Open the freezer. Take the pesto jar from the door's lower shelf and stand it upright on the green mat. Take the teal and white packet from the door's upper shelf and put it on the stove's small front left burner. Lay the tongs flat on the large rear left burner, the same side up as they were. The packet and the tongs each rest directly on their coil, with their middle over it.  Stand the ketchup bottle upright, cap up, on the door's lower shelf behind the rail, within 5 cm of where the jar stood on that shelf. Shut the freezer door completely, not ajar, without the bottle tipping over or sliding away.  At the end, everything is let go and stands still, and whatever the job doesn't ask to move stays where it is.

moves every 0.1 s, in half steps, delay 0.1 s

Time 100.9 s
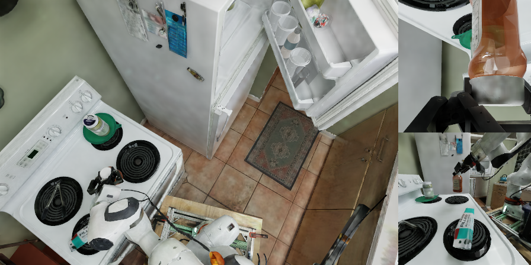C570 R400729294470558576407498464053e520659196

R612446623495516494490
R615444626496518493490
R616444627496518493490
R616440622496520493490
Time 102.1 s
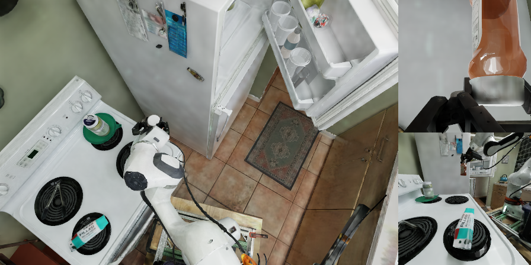C570 R457697340499559581400496501053e528661192

R660428534492528491490
R662430533492528494490
R662432533492528494490
R663436532490528495490
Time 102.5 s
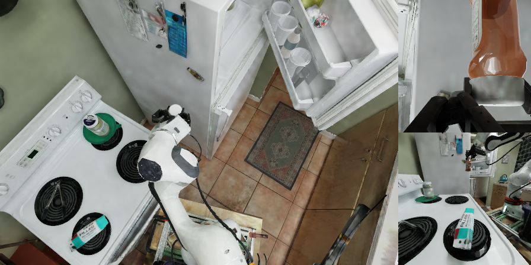C570 R481684345512558581402496517053e529663188

R665438531489528493490
R665442528489528493490
R667446526490528495490
R668452525490528495490
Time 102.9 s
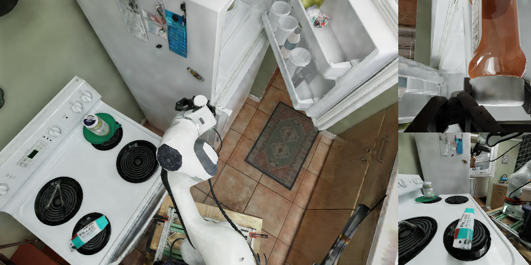C570 R506672347525558578406496533053e528663187

R673458524491528492490e476484531
R675464527491526492490e474480538
R678470530491526489490
R679478537491524489490
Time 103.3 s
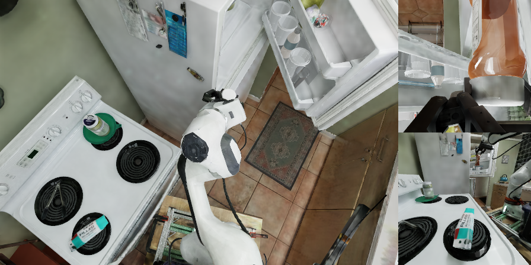C570 R531663348536556574412495547053e526663187

R679482547492520488490
R678488561493516482490
R677494573495512478490
R662502580493508477490
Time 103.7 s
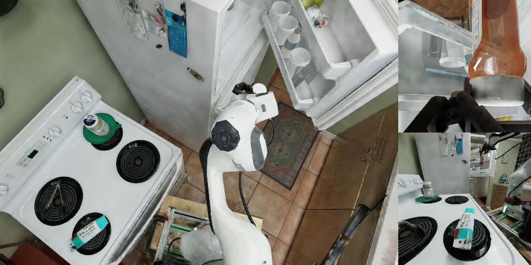C570 R557658351546555570418497556053e524661192

R648506582493506477490
R623506574495504478490
R605506565493502480490
R579506553493502482490
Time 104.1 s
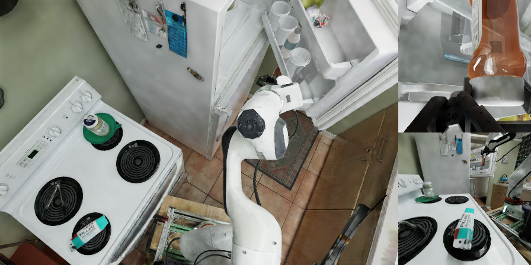C570 R578658358552550569420501560053e524658201

R560506543491500484490
R540506534491500487490
R526508528491500489490
R519510523491498489490
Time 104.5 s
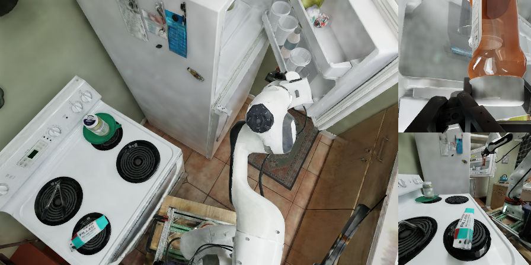C570 R584657362555548569420504561053e524657206

R518510521491498489490
R517512520491498489490
R517512520489500491490
R514512520492500494490
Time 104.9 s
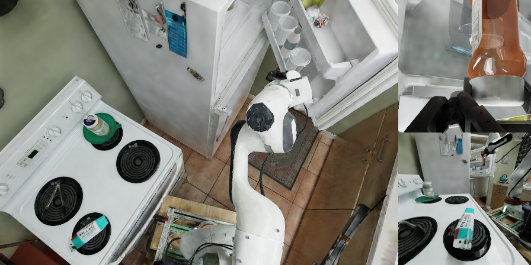C570 R585657362555548568420506560053e524657207

R509508516495500497490
R502502509
R497498503
R496498498
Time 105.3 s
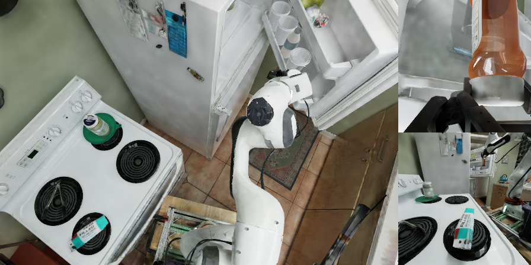C570 R587659365557548567421510560053e524656210

R498500494
R498502494
R496504493
R496502493
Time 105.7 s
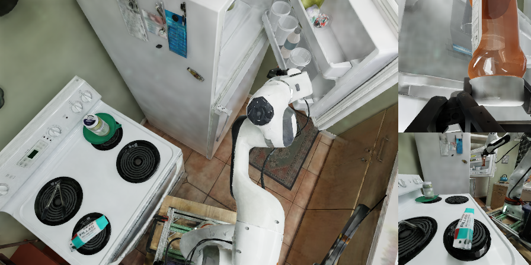C570 R587658365557548567421510560053e524656210

R496502493
R502504496502502496490
R508506501504506492490
R521512509507512484490
R530518519512518477490
R540524529517524470490
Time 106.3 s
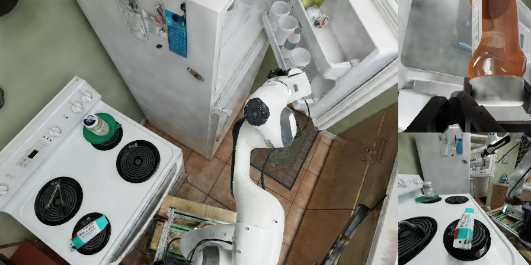C570 R589657365562544566423514562053e524656211

R545530538518526469490
R548534541519524470490
R551536541519524473490
R557538536519524479490
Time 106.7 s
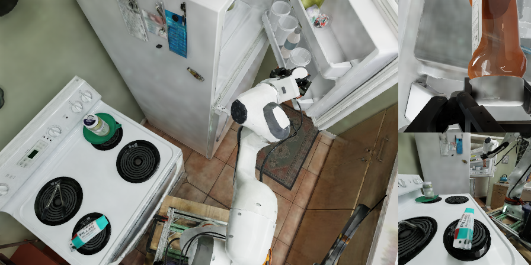C570 R595660368576527559436522573053e520655216

R564540529518524484490
R568540524518526493490
R569542523518528500490
R565544521515528511490
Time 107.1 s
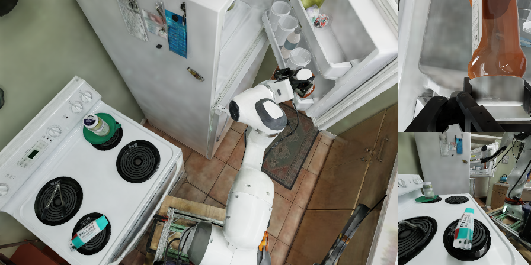C570 R604665370585516551447521582053e519655224

R563544522514526520490
R558542522510522528490
R558546519507522533490
R557548517503520534490
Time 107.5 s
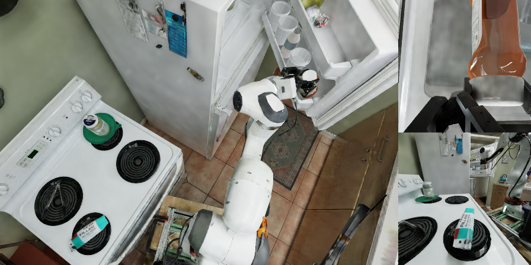C570 R611669371589521541456512589053e520656231

R554544517499518535490
R551544517497516534490
R550544518497516534490
R548544517496514532490
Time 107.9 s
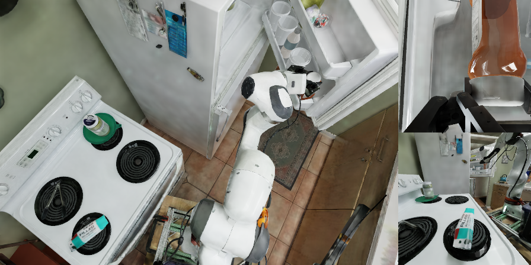C570 R617674372587536534463503593053e521657238

R547544518495514531490
R544544518495510528490
R541546518494508526490
R537546516494506521490
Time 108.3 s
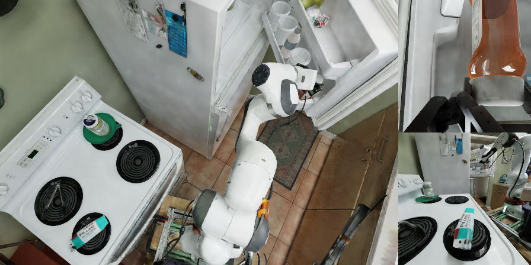C570 R621679372582550528468500595053e522659244

R533546514496504517490
R527544511498504510490
R523542509498502507490
R519534507
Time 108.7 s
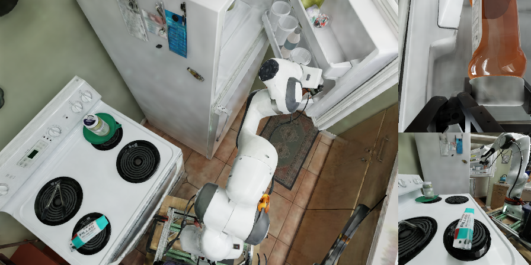C570 R623683374579556526469500595053e523661248

R518526506
R517522504
R517520504
R517520504501502504527
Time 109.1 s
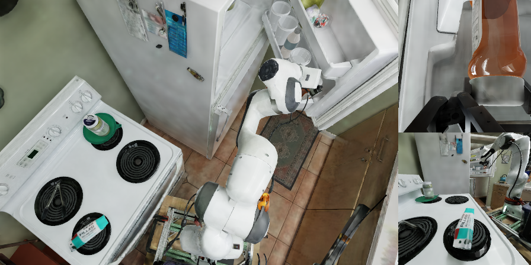C570 R623685374579556525469500595053e523661249

R517520504501502504527
R514516504501502504527
R511512507501500502520
R504508507501498502510
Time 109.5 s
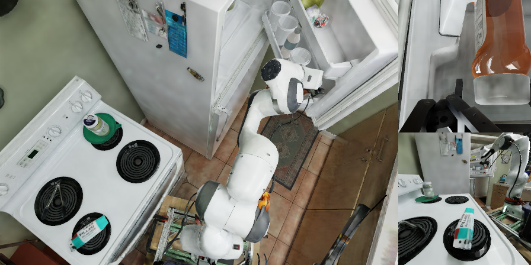C570 R625686373578557524471499596074e524661249

R498506507
R495502504
R496500501
hold
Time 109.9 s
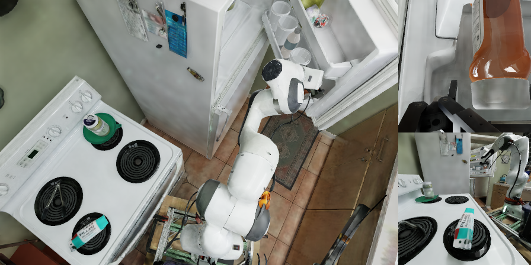C570 R626687374578557525470499595080e524662250

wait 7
R489494493
R478488490500496500500
R455476481499492498500
R432466469500490497500
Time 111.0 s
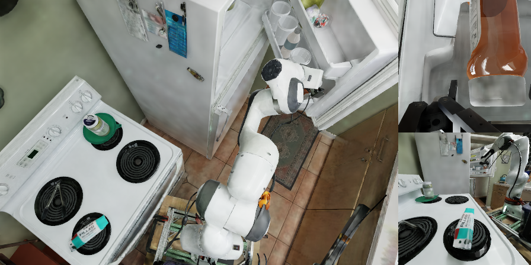C570 R625686375578557526469499595080e524661249

R420462458499488498500
R416464451499488498500
R424476438494488505500
R434488428489488512500
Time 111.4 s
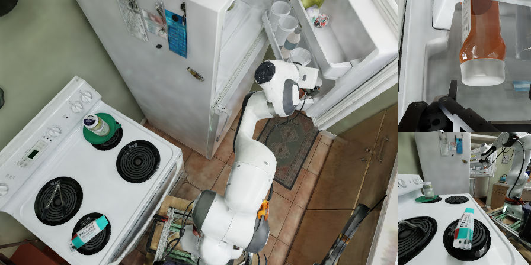C570 R615679373576556533462497593080e522658242

R445504410481486524486
R453518398474486535486
R460526382469482547477
R466532374466480553487
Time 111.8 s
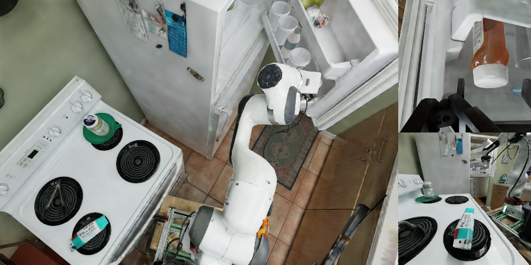C570 R607677362566567533455500589066e520656231

R477532370466478555474
R488526374464478554485
R506516390469480547476
R525510406474480540484
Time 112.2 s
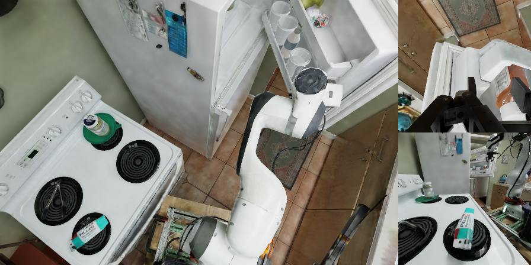C570 R605682343541588526445501584041e521655225

R547502426479482531484
R567498440483484523492
R595492451486486514484
R614488455487486509490
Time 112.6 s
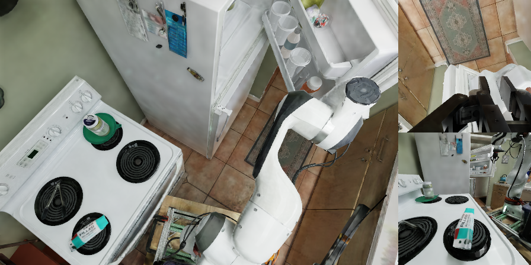C570 R611682330522595523436497577019e524656227

R628486462490486503483
R632488470493486501491
R633496487499484496491
R636504500502482490500
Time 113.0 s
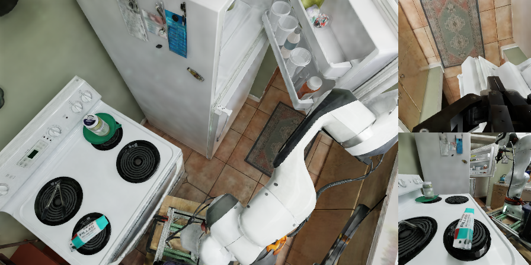C570 R629680323516595525429493570001e530658236

R645516519510478484500
R652524534517476477500
R657528543523476475500
R654532545525476474500
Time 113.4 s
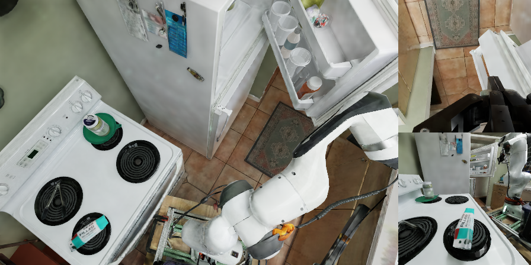C570 R649682325519591537420492560000e539663245

R635528548525476476500
R618526552525478476500
R587518562525478476500
R562512570525478476500
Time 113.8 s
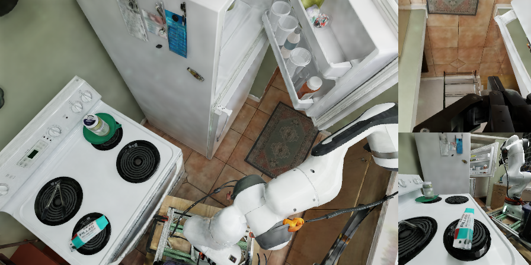C570 R669686330523581554412493548000e548669250

R530504582526478478500
R510500586526480481500
R495502580525482484500
R488504573522484486500
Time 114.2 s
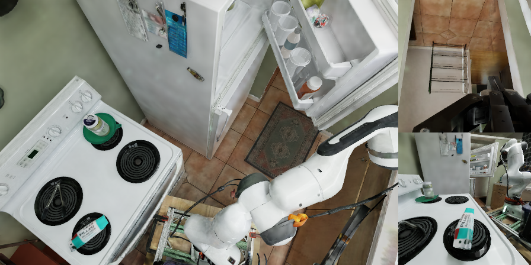C570 R675686342525569568407497537000e552672252

R487508553518488490500
R489510536512490492500
R490510519506494498500
R491508511
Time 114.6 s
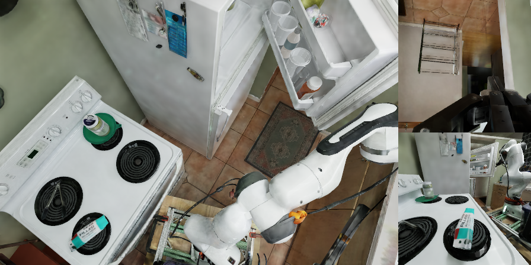C570 R674686350524561576405500530000e551672253

R491506505
R491508505
R491508505
R491508505
R493506504
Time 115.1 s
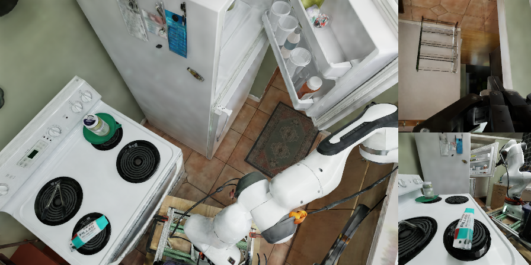C570 R674686351524560577404500529000e551672253

R494506500
R496502498
hold
R496498498
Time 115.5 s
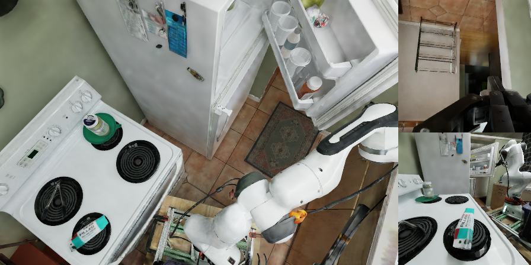C570 R674687351523560577404499529000e551672253

hold
hold
hold
hold
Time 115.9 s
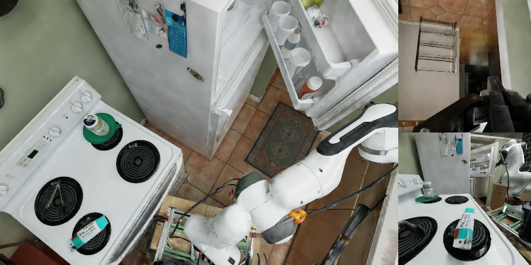C570 R673687351523560577404499529000e551672253

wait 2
R490504501
R477504501
R460504500
R448502497499498498500
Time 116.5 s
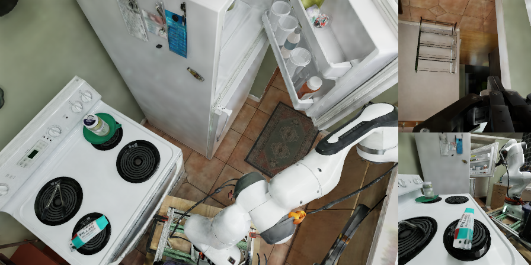C570 R672687351523560577404500529000e549671252

R437502493
R427502491
R408502484501496502500
R391502477501494502500
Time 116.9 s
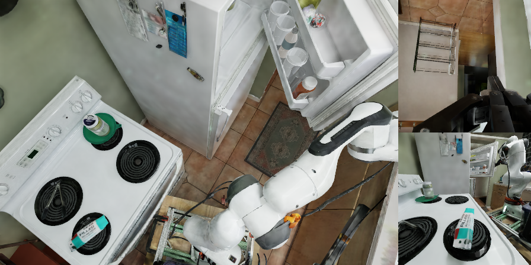C570 R664687352524560576404501529000e543666248

R373502471501492502500
R358502468501492502500
R349502468503492503500
R347502468503492503500
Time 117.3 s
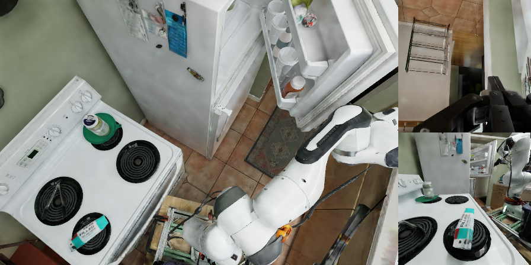C570 R648688350522561577403502526000e533660239

R348502469504494505500
R354500470504496505500
R357500474502496506500
R361498479502498506500
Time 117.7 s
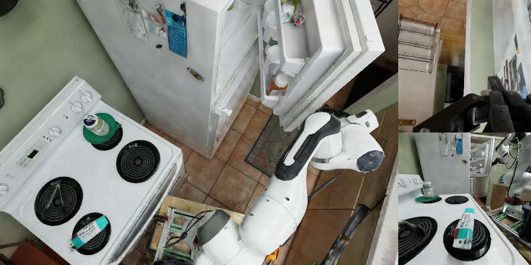C570 R625689348517560578402503519000e522656223

R368496483502500506500
R371496487504500507500
R373494495504500507500
R374494500504500507500
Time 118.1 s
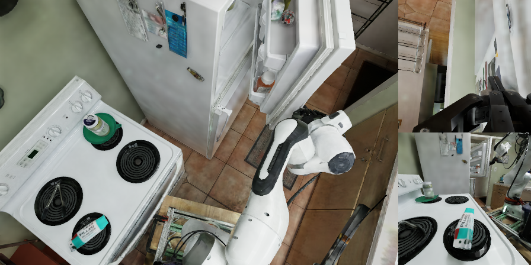C570 R603689348514560579401503515000e514655211

R376494505504500507500
R379494508504502507500e457510455
R384492515504502507500e460510466
R388492519502502506500
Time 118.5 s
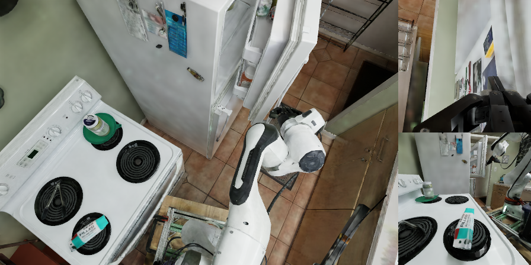C570 R581690351510560580401503510000e508657203

R403492519502504506500
R419490519501504507500
R440490516501506507500
R456488516501506507500
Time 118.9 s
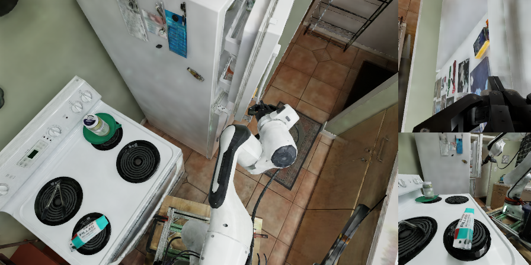C570 R562690354507559580400504506000e504658199

R466488518502508509500
R467486520502508509500
R467486523502506509500
R465486524502506509500
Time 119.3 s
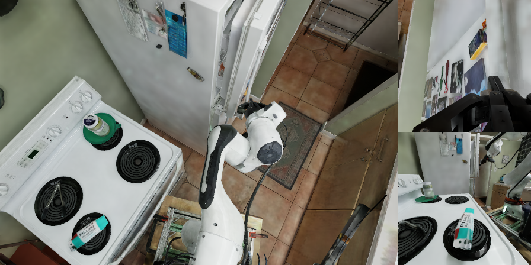C570 R553691357506559580400504505000e502659198

R470484523502506509500
R473484523502506509500
R477484522502506509500
R474484525501506510500
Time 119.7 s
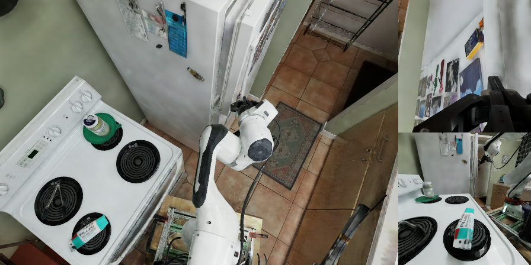C570 R547691359506559581400505504000e501659198

R472484526501504510500
R468484527501504510500
R465484530502502512500
R462484530502502512500
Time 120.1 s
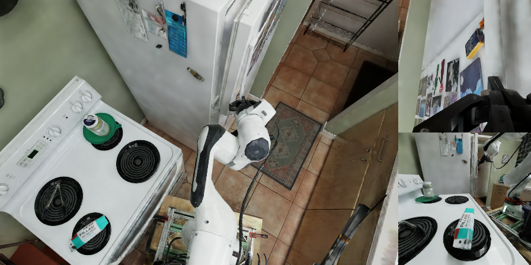C570 R546691359507559581400505505000e500659198

R461484531500502513500
R462486532500502513500
R466484531500502513500
R478484529502504512500
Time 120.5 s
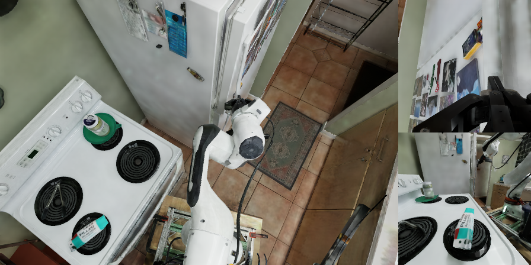C570 R540691361506559581400505503000e499659199

R492482528502506512500
R501480526502506512500
R508480525502506512500
R512480524502506512500
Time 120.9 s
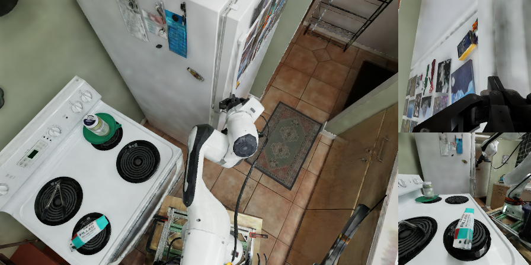C570 R536692362505559580400505502000e499659199

R514480522502508512500
R514480522502508512500
R514480522502508512500
R515480524502506512500
R515482521502506509500
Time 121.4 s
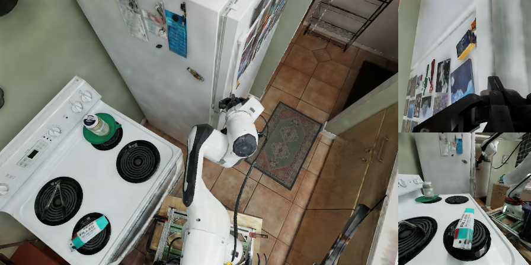C570 R536691362505559581400504503000e499659199

R515482521501504507500
R520484512502504506500
R524486501
R533492477501502504514
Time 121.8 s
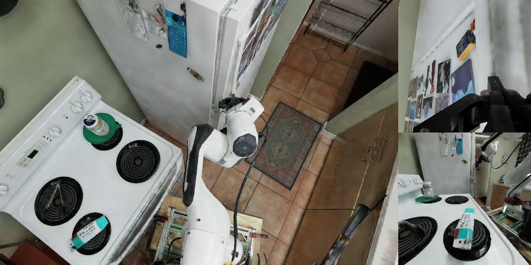C570 R536691362505559581400502504000e499659199

R539498456501502504505
R536510438494500505516
R528522421487498503508
R514534415476496502540
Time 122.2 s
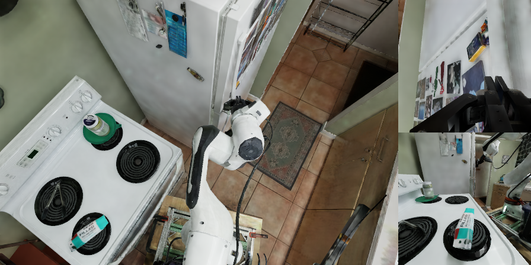C570 R541692359506560580400501506012e499659197

R508542414467496502539
R508542425464498501540
R507538437466500503540
R505528454474502504540
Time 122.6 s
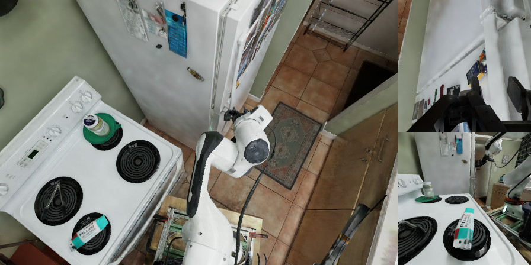C570 R542698349503571571400502503042e496661193

R504516468481502503540
R506504479487502503530
R506498485491502502520
R504494489494502502510
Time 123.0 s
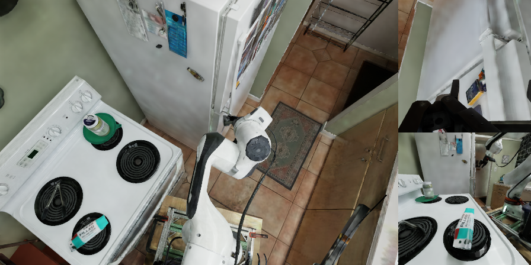C570 R542702345503576565400501503081e495662192

R505492490494504502500
R505492490494504502500
R504492492
R503492495
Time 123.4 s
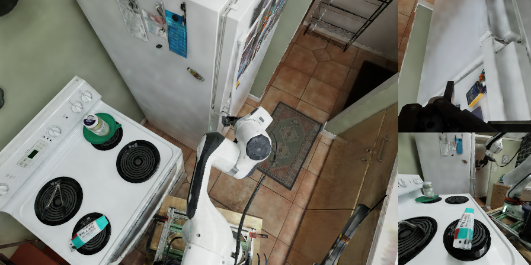C570 R542702344503577563400501503087e495662193

R502496496
hold
hold
hold
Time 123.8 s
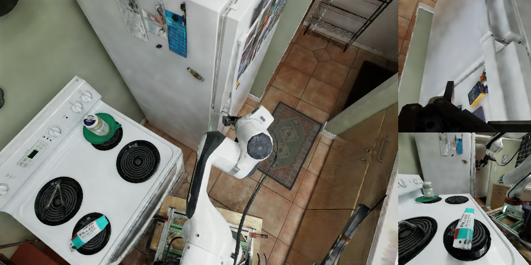C570 R543701343503578562400501504087e494662193

hold
hold
hold
hold
